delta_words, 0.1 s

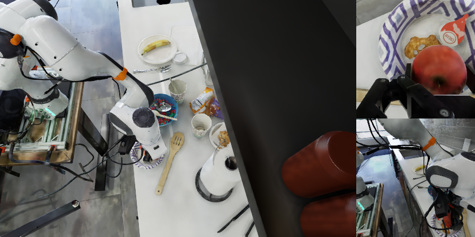R -107 968 326, -2 100 1, 21 -1 98, 72. Camera 1010, 1 89 45, 100 -1 0

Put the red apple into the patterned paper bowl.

R right 3 up 1 near 2 tipnear 1 tipright 1 open 13
